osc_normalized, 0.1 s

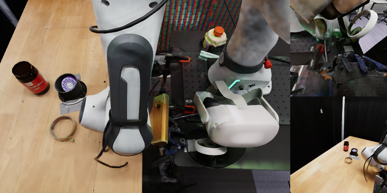R 165 242 3, -81 1 -58, 1 100 0, 33. Camera 274 405 621, 3 -46 -89, -100 -7 0

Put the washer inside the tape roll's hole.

[-0.001, -0.001, 0.002, 0.000, 0.000, 0.000, 0.24]
